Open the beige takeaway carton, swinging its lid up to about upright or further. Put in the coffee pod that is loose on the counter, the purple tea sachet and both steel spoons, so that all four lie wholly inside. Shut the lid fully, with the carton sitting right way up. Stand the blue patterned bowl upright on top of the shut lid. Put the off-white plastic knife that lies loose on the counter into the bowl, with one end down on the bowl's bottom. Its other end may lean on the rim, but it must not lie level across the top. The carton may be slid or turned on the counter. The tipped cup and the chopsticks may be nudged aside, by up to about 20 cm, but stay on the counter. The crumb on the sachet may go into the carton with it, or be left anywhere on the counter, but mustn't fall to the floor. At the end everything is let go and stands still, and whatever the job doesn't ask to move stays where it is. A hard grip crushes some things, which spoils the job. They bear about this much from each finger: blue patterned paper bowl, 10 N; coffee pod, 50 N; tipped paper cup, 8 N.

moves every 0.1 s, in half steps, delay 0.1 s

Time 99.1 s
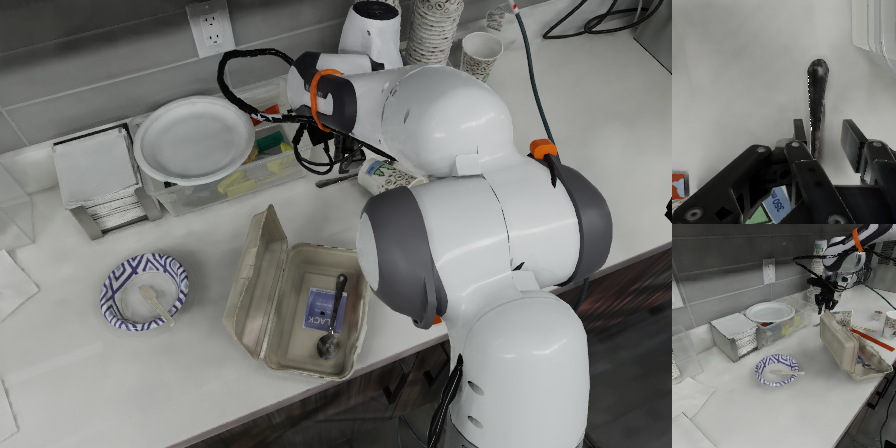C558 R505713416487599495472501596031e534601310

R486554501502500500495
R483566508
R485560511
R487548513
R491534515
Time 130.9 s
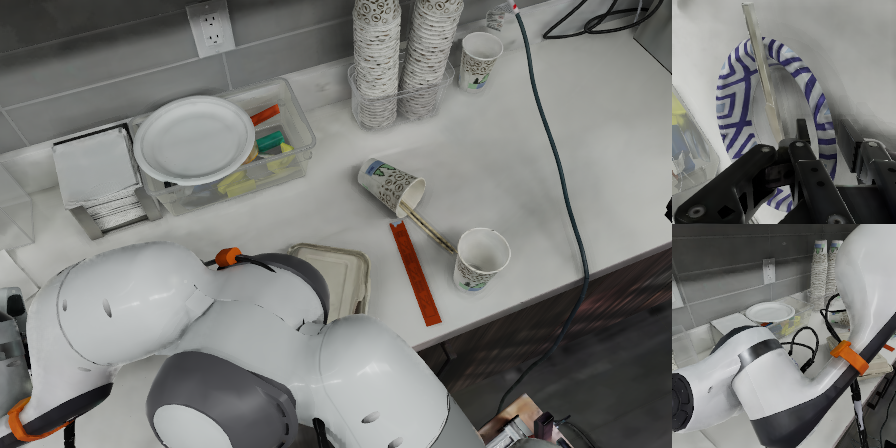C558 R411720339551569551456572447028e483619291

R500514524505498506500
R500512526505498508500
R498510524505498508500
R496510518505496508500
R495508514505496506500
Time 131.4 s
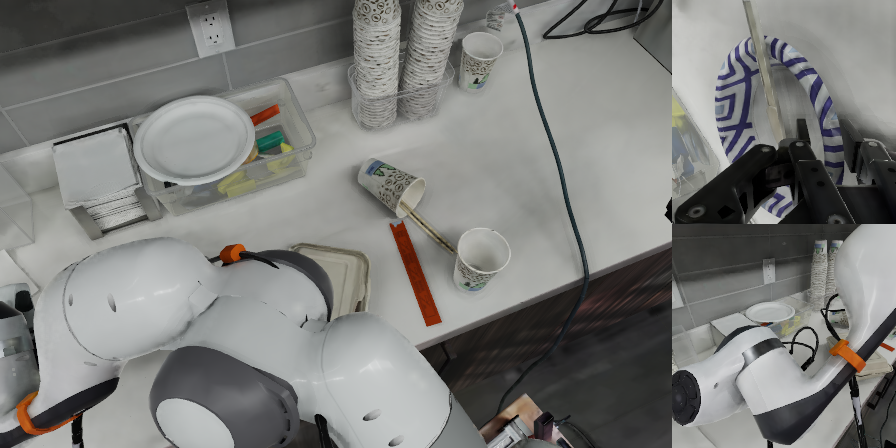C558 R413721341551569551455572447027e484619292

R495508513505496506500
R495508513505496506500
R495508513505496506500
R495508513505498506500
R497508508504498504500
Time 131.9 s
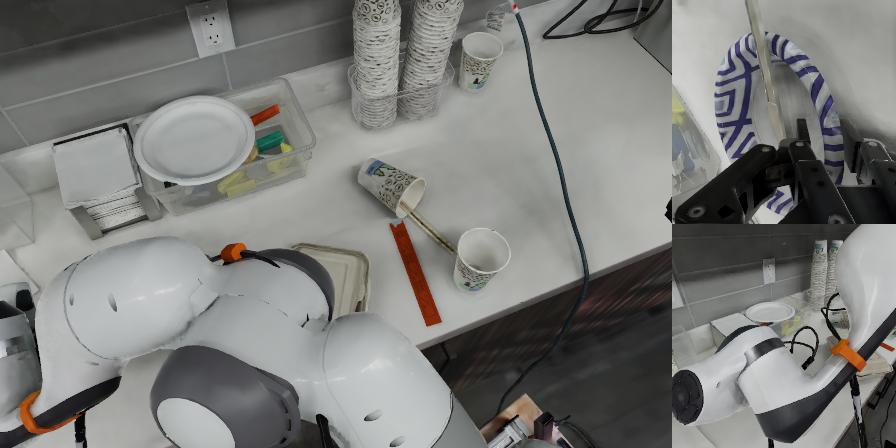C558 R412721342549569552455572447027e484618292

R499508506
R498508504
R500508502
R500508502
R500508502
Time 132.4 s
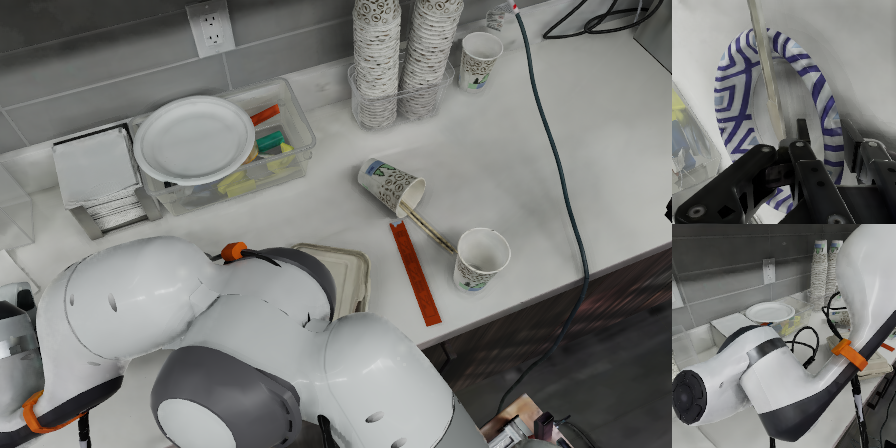C558 R412721342548569554455572447027e484618292

R498512500502502502487
R496514498502502502487
R496514498502502502489
R494506497
R494506497
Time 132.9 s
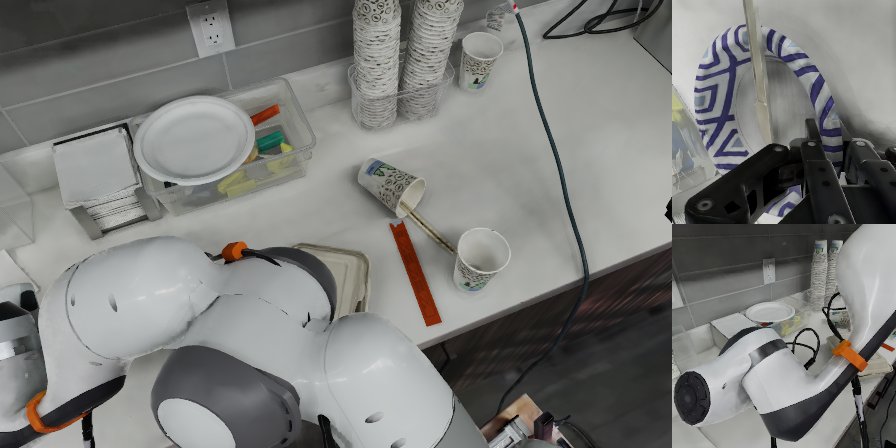C558 R413723343548569554455572447014e484618292

R494506497
R494490497
R494474497
R496452496
R500430496
R511404493
R527386487
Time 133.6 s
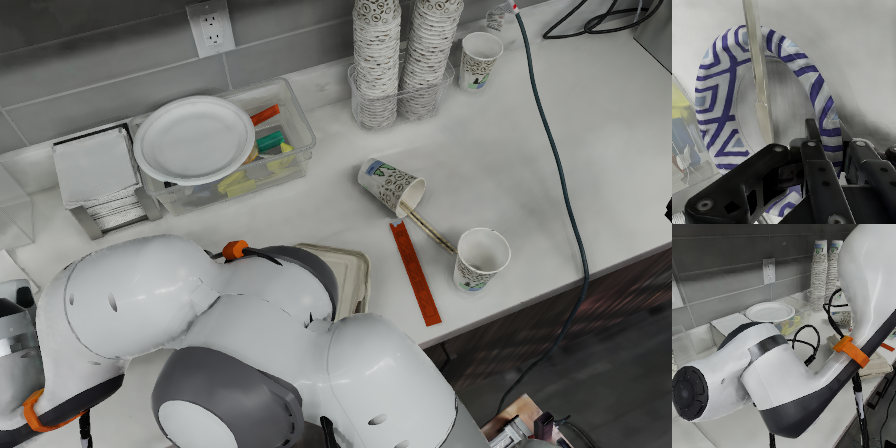C558 R412719344547569555454572448014e485615291

R547376482
R558372479496502496500
R584384474495502494500
R604396472495502494500
R630426468494500497500
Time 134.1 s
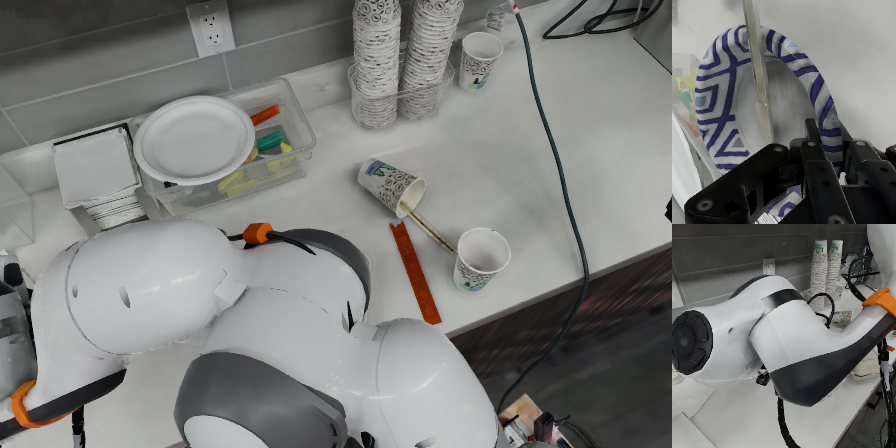C558 R418700343546570555452571449014e494603287

R646452466494500499500
R655472465494498501500
R661480465494498501500
R661482463494496503500
R659478461494496503500
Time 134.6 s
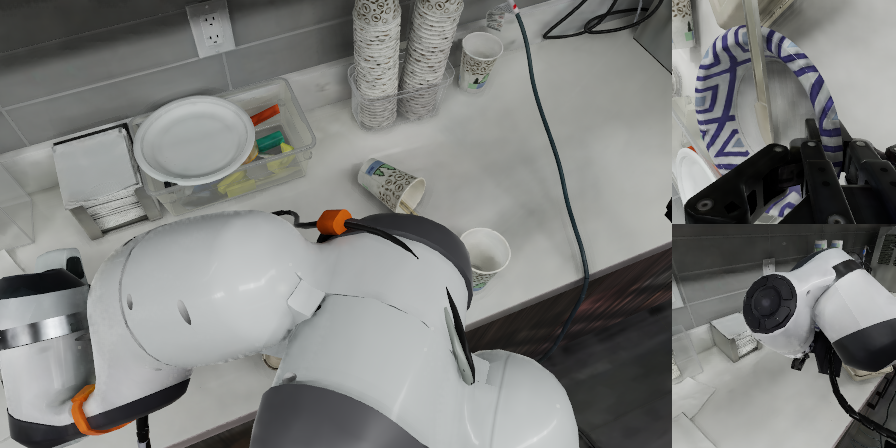C558 R442696340547572551452570447014e511587278

R657476461
R653474464498496502500
R650474466498498504500
R648474468498498504500
R628484474498496504500
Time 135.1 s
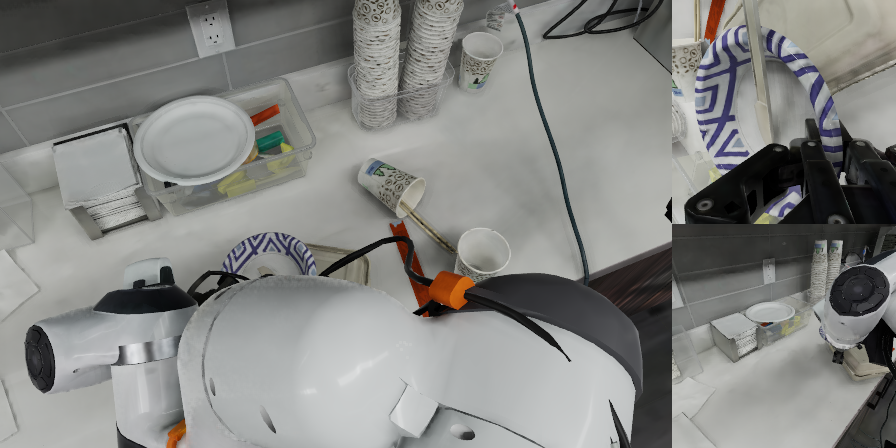C558 R471697336546574549451567445014e526577260

R610496478498496504500
R567514484
R529526489
R502526496
R486520503
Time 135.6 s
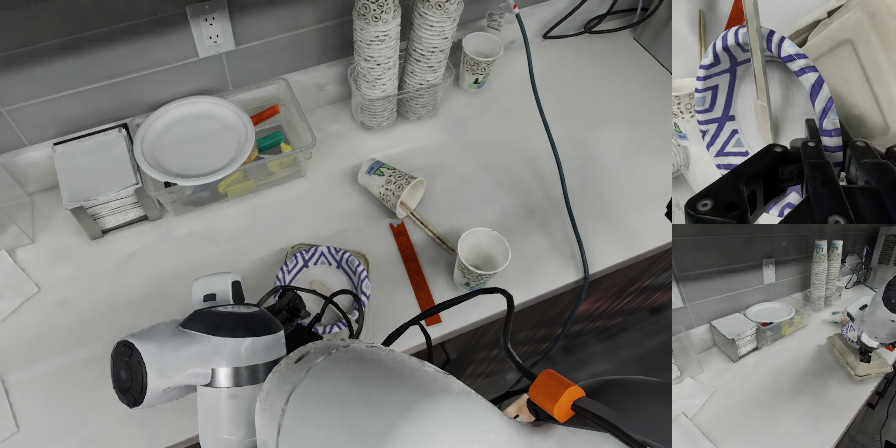C558 R490701331545576548450565443014e534575246

R481510510
R477502510
R477496510
R477492510
R475492512
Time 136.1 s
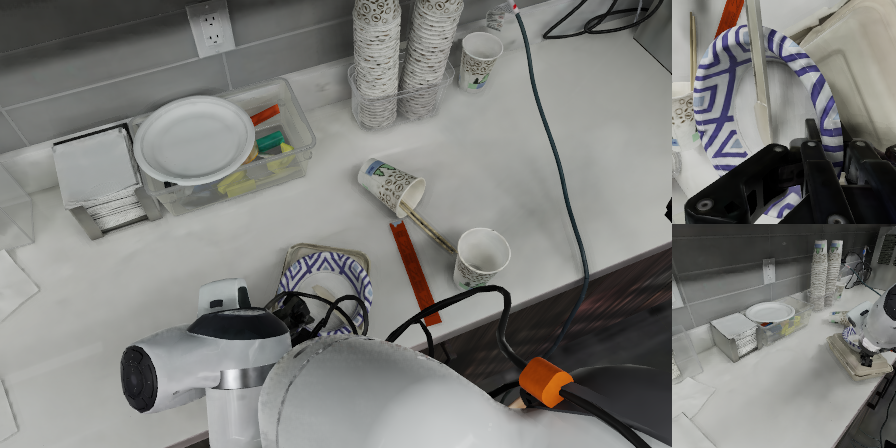C558 R491704331545576547450565443014e533575247

R475492512
R477492510
R483494510
R491496507
R498498504
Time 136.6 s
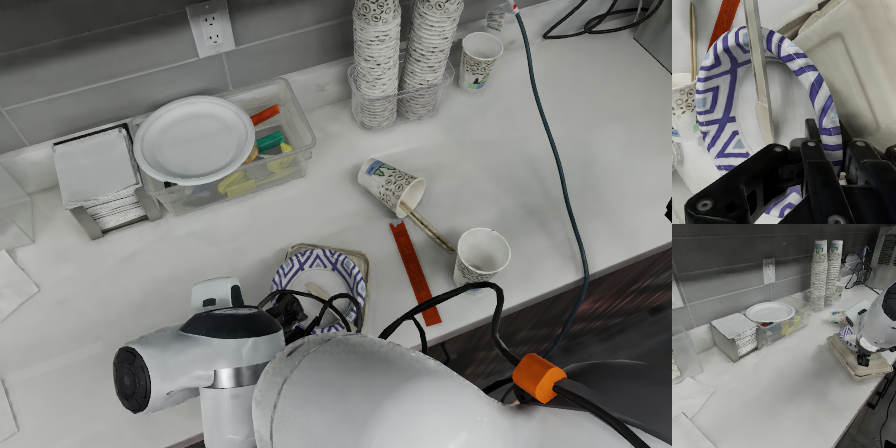C558 R488703332543576549450565443014e533575248

hold
R504498500
R504498498
R504496498
R504496498
R504496500
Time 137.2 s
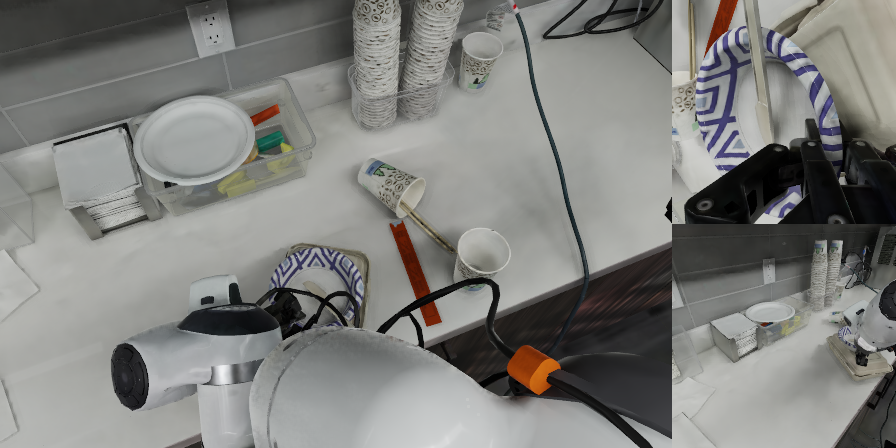C558 R487704332543576549450565443014e532575249

R502498500
R502498500
hold
hold
R500496498500500500514
R500496498500500500514
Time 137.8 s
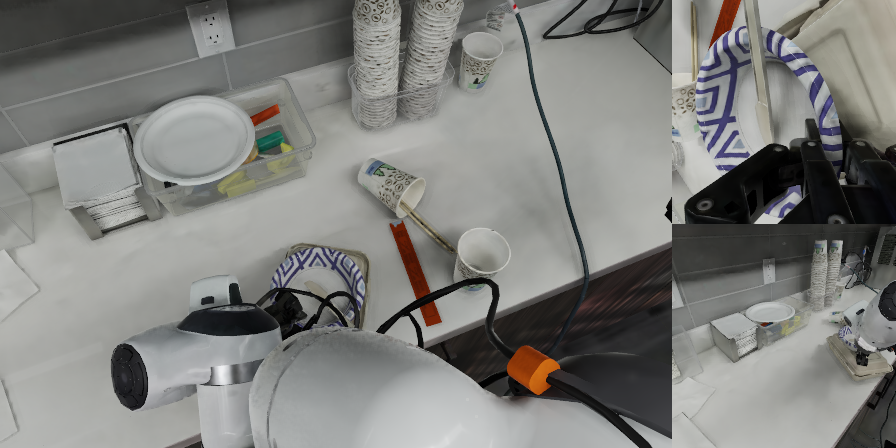C558 R488704332544576549450566443015e532575249

R500494498500500500511
R498498496
R491486487
R482474478
R475460466
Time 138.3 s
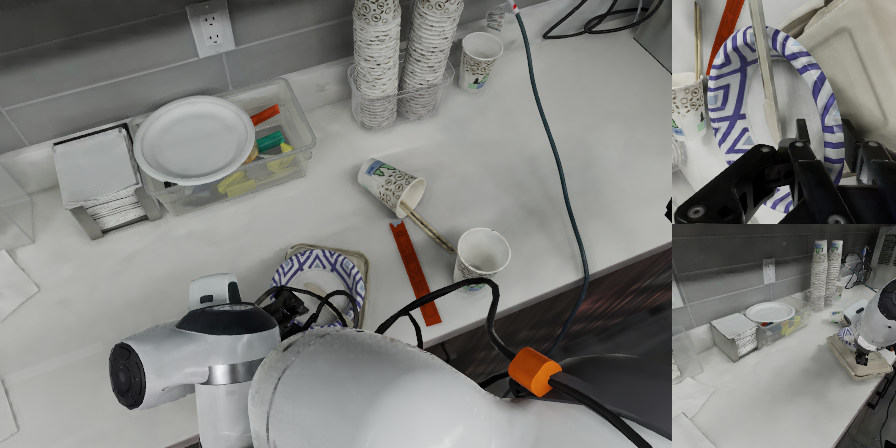C558 R487702333544575549450566444028e533575248

R472450460
R472432456
R472418454
R470402455
R469390453
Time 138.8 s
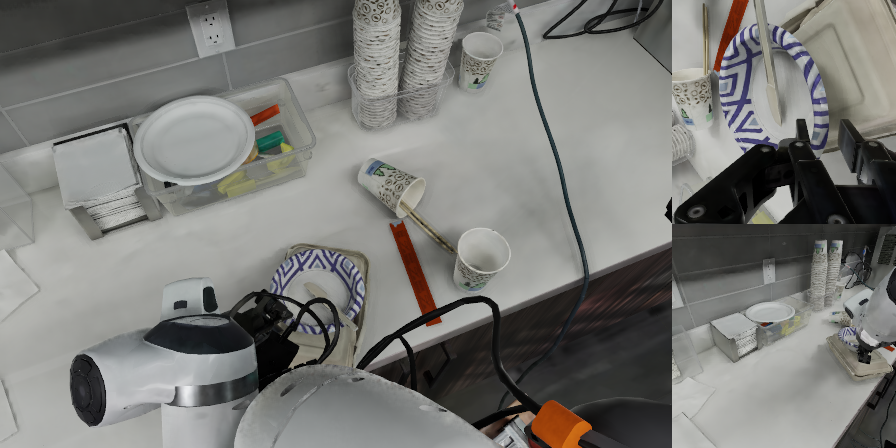C558 R482693327544575550450567445028e536575241

R469386451
R469386451
R474400454494496501500
R476414460494496501500
R487448471494498501500
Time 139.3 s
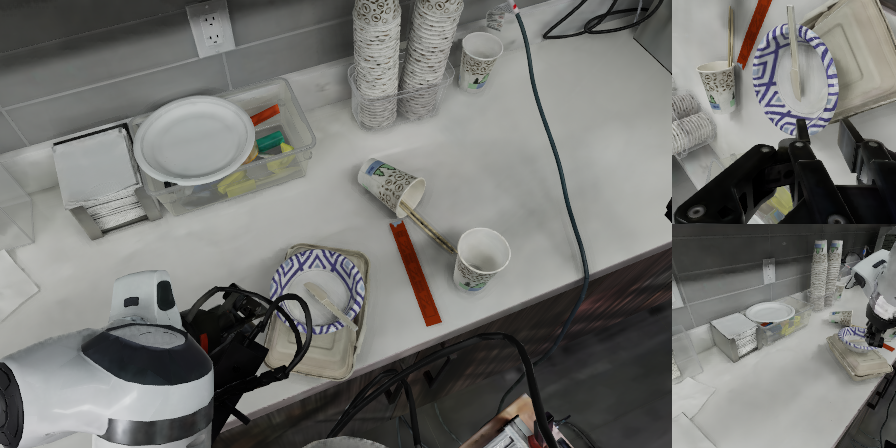C558 R475672320544574551450567446028e542576232

R494476480492498501500
R499496486492498501500
R501504488492498499500
R501504490492498499500
R501504490492498499500
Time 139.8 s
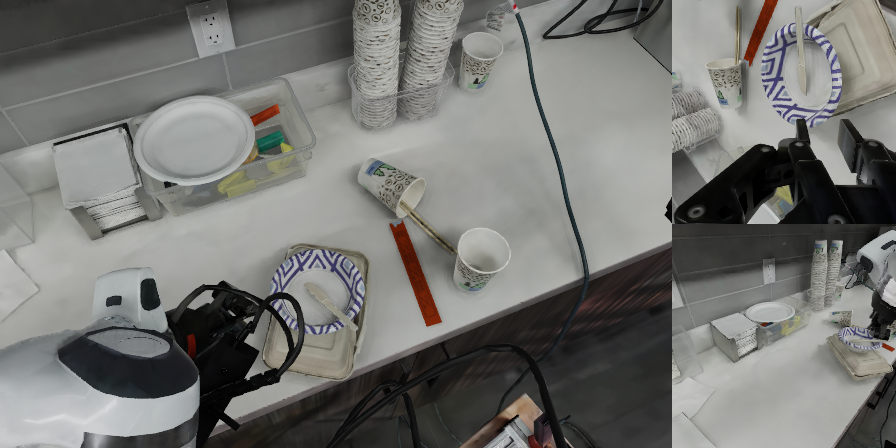C558 R474667318544574551450567446028e544577229

R499502492492498501500
R499500494
hold
hold
hold
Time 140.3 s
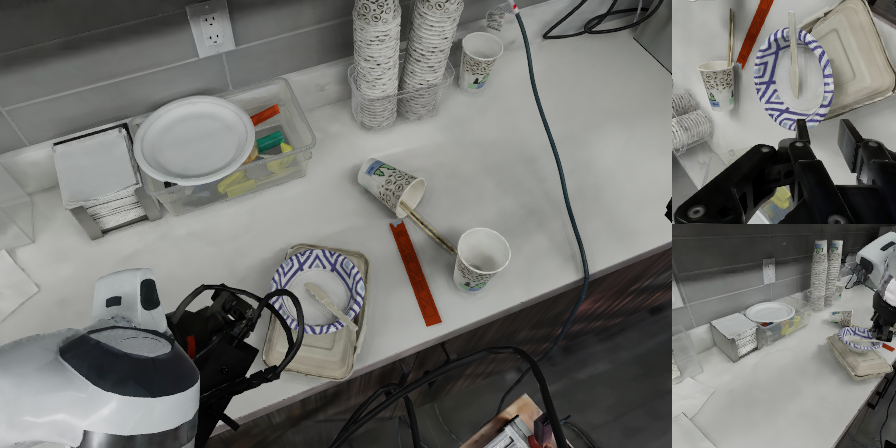C558 R474667317544576549450566443028e544577229

hold
hold
hold
hold
hold
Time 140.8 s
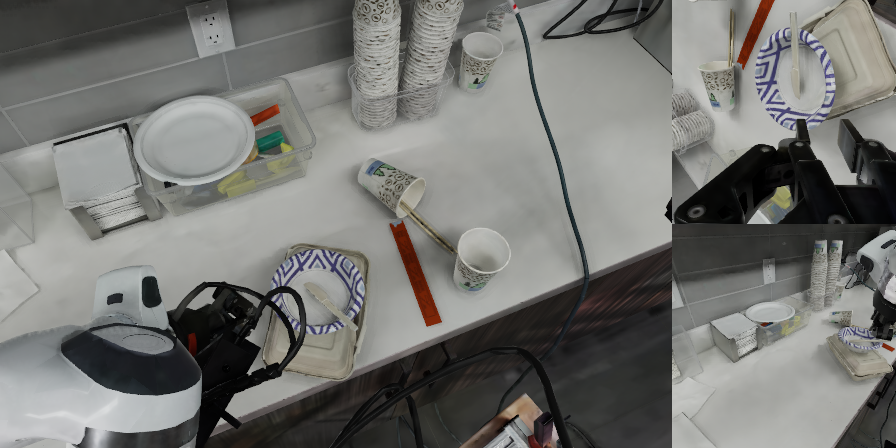C558 R474667317543576549450565443028e545577229

hold
hold
hold
hold
hold
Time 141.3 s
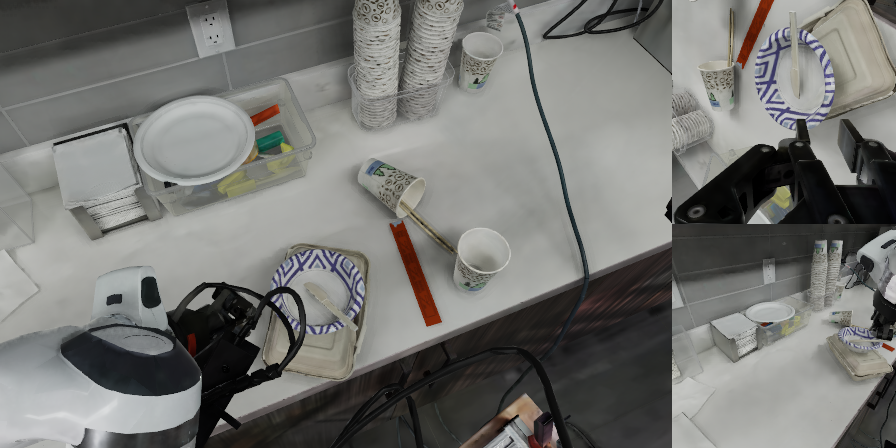C558 R474667317543576549450565443028e545577229

hold
hold
hold
hold
hold
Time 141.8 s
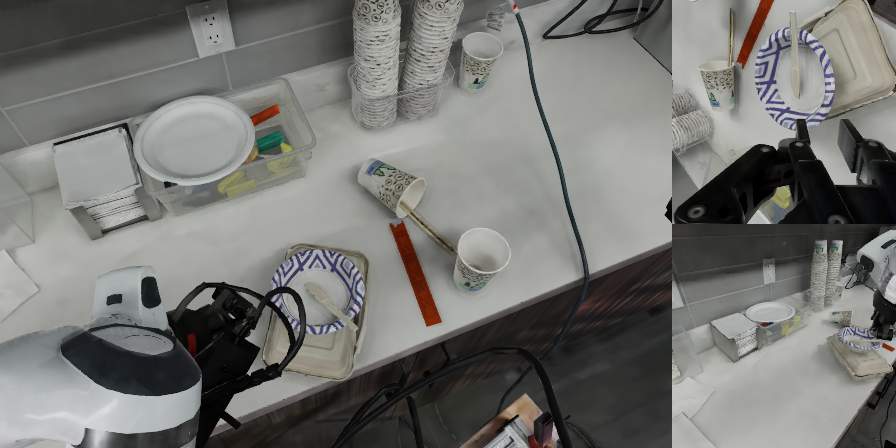C558 R474667317543576549450565443028e545577229

done
